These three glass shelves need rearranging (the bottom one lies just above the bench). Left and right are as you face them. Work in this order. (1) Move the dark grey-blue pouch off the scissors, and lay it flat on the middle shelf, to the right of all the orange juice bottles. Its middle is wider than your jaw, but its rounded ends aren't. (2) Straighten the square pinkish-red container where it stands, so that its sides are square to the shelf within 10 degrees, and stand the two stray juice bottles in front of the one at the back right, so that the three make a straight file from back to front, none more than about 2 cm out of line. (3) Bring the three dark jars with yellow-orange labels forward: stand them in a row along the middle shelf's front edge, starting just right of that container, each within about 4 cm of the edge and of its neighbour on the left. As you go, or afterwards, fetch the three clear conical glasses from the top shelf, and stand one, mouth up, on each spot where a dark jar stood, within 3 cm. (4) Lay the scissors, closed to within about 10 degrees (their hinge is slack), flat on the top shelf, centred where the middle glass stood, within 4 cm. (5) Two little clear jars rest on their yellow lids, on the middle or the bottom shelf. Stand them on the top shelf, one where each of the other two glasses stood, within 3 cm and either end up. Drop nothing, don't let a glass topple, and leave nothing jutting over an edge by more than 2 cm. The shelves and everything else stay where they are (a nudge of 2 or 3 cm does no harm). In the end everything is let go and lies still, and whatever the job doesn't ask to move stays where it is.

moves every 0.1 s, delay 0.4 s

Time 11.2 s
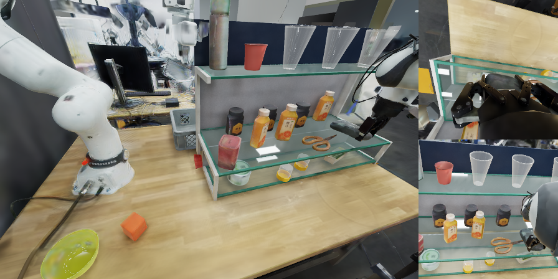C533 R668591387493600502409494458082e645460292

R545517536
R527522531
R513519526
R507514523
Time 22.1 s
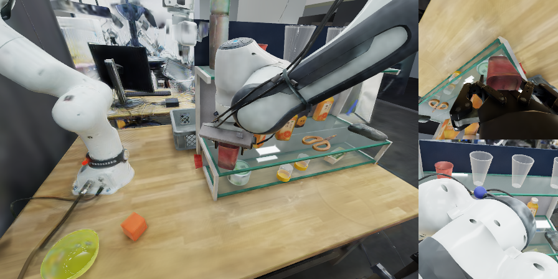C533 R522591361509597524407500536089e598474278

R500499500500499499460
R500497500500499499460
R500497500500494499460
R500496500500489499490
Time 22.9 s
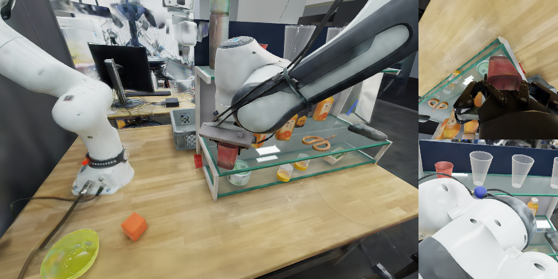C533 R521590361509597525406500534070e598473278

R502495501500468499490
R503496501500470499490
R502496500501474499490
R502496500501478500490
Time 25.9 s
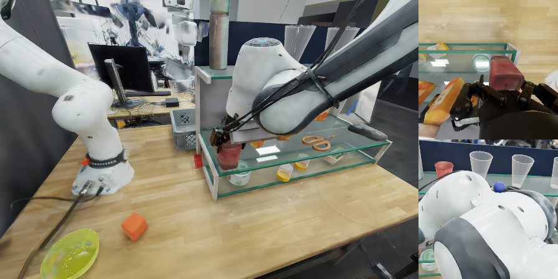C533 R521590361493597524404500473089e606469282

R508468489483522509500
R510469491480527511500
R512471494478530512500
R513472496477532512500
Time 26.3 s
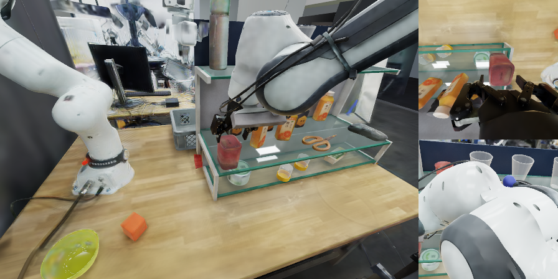C533 R522578360493597522402498478089e610464279

R514475497477533513500
R513477498477533514500
R513479498477533514500
R514481497477533514500
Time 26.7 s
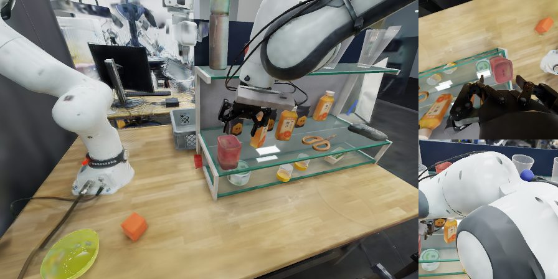C533 R527571358486599506401486505089e615461279

R515481497477533514500
R515481497477533515500
R516481498478534516500
R516480499478534516500
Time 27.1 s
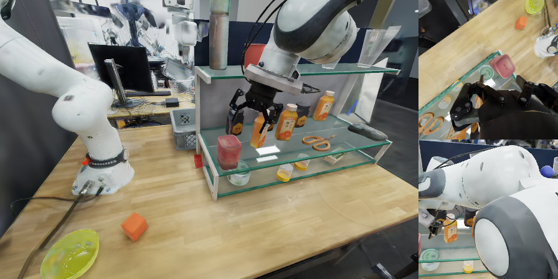C533 R533567360471595491411477540089e621459281

R517481500479534516500
R518481501480534517500
R519481503482534517500
R520482506483535517500
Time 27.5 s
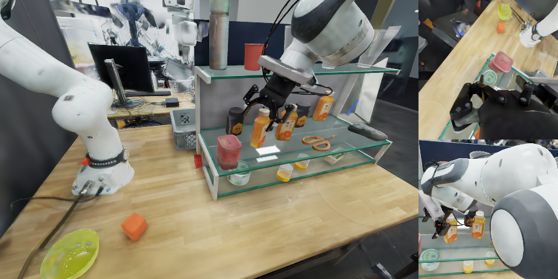C533 R539564362452586484434477571089e627457281

R522483509485535518500
R524484511487535518500
R527485515490535519500
R529487519492536519500
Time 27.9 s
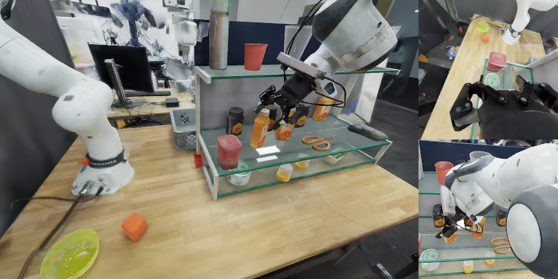C533 R546562365433573487465484592089e632454280

R530489524496535518500
R531491527498533517500
R527493529500528515500
R524495532502524513500
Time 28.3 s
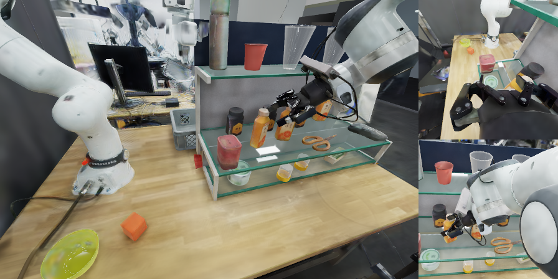C533 R554560370419558506503494600089e637452277

R512495529503518509500
R501496526503513507500
R494496519501508505500
R492496514501505503500
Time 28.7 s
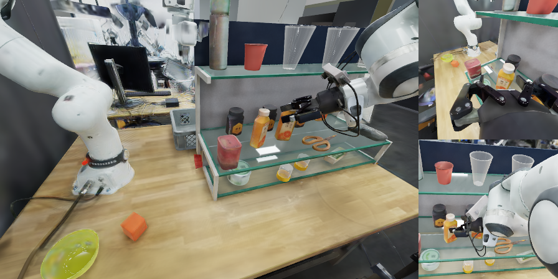C533 R563560376416546529533499595089e639451275

R492495512500503502500
R491494511
R491494511
R491495510
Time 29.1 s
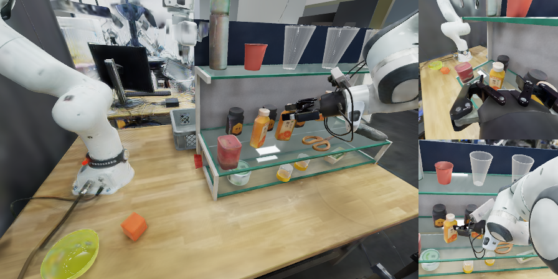C533 R567561382419539543547499588089e639451277

R492497508
R495499506
R498500503
hold
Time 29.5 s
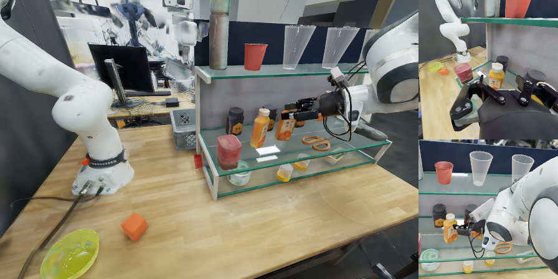C533 R567560383419538544548499588089e639451277

hold
hold
hold
hold
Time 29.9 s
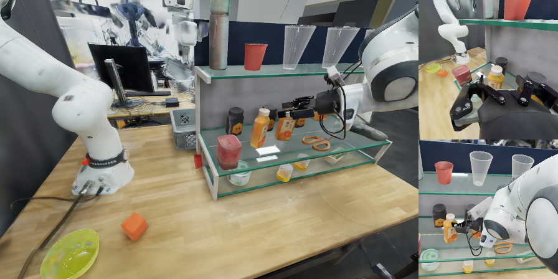C533 R565559385419538545548499587089e638452278

hold
hold
hold
hold
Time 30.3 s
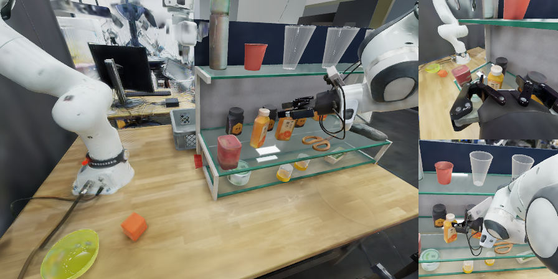C533 R565560385419538545549500587089e638452278

hold
R498500501501500500481
R494502502501500500481
R485506507501500500483
R475510511501500500494
R469515515
R467519517
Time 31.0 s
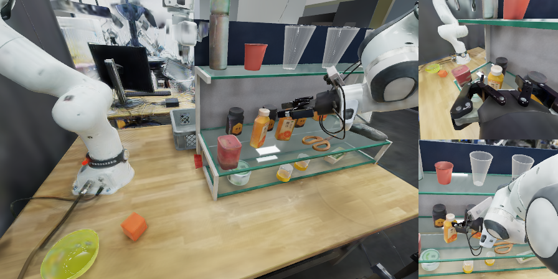C533 R565560385419538545549500587081e638452278

R472518516
R478517515
R487512512
R492509509
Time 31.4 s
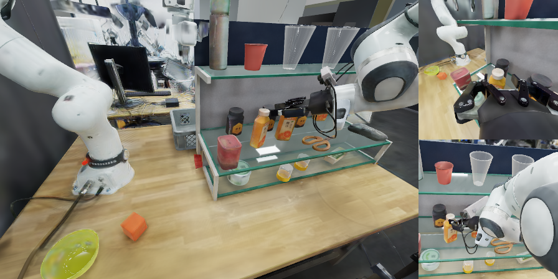C533 R559560387419537545549501587070e636454280

R496506506
R497504504
R497504503
R497504503
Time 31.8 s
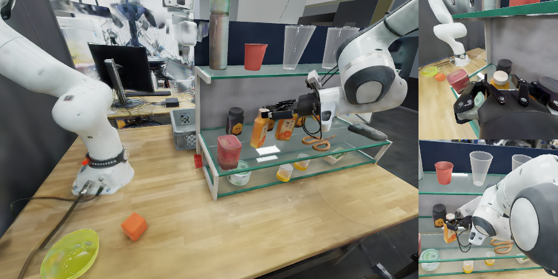C533 R554564390419538545549502587070e634457285

R497504502
R498504501
R499502501
hold
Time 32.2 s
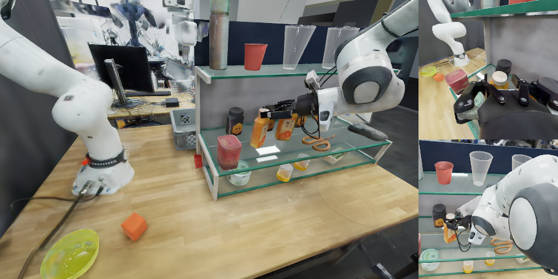C533 R553564391419538545549501587070e633458286

hold
hold
hold
hold
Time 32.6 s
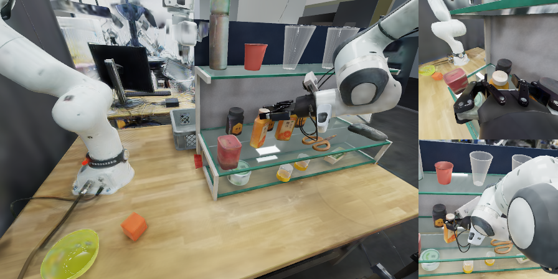C533 R553565391419538546549500587070e633458287

hold
R500500499500499500460
R500500499500499500460
R500500499500499500460
R500500499500499500460
R500495499500499500460
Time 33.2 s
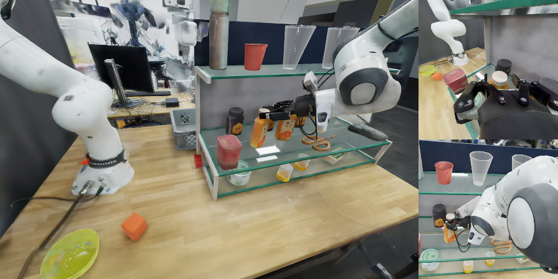C533 R553565392419538546549499587069e633458287

R500491499500500500460
R503481498500500500460
R506471497500501500460
R521465492500503501490
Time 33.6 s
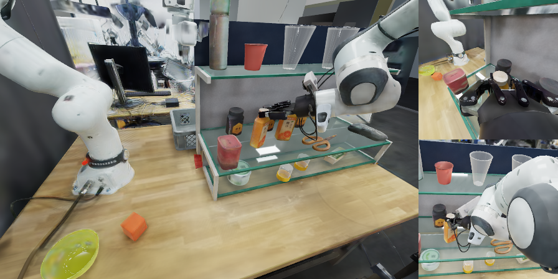C533 R553565392419538546549499587041e633458287

R534461486499504501490
R558465477499508502490
R576470472499510502490
R591475474499514502490
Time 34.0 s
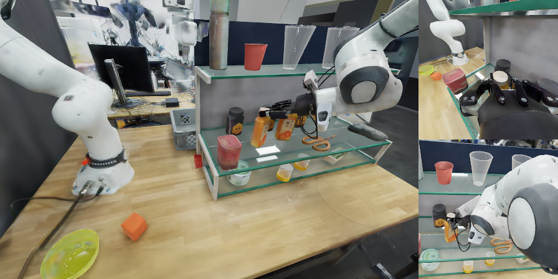C533 R554563392420538547550499587041e634457285

R596476478500516504490
R596477490501518505490
R593477501502519505490
R588479516503520505490
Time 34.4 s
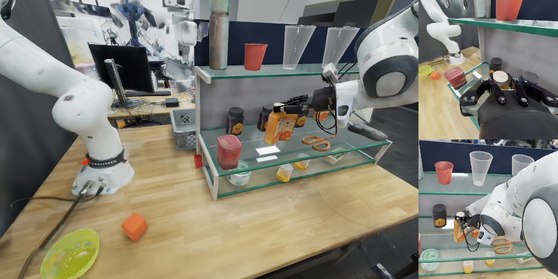C533 R569559389425540552556498583041e638452277

R584481528504520504490
R579485539504520503490
R577487548504520503490
R574490558503521502490
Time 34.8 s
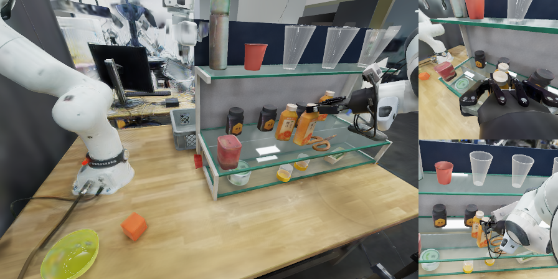C533 R599557389437542565571500570041e645447268

R573494566503521501490
R569498573502520501490
R567500577502519500490
R564502580502517500490
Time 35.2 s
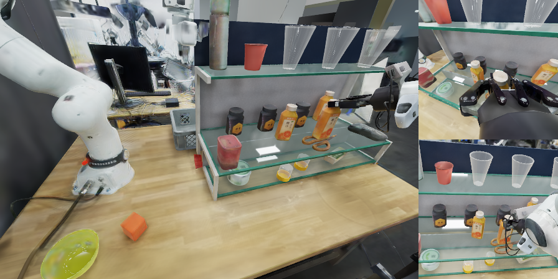C533 R624555398451540578585500553041e649447269

R561503582502516500490
R553507575501513501490
R546510568501512502490
R532516551501509502490
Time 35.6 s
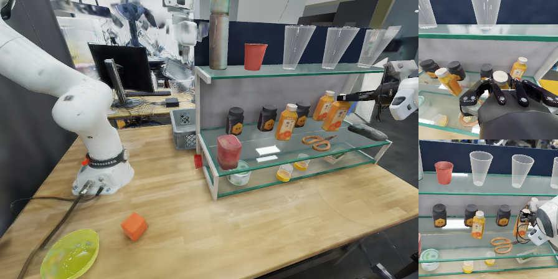C533 R645555416467539586594500535041e650452280

R522519537501507502490
R513517524501504502490
R508512516502503502490
R506502512502502502490
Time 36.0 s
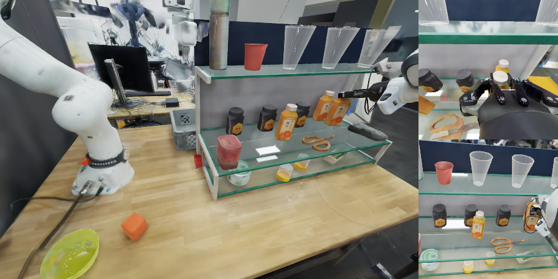C533 R660559434479539590597498524041e651461293

R505501507
R505501505
R505501505
R505501505
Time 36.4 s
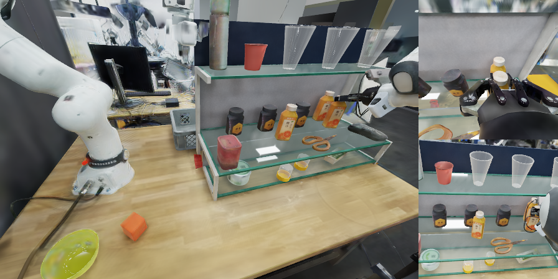C533 R663565440481539590598499521041e651467300

R505501505
R505501504
R504502503
R503502502
R502502500
hold
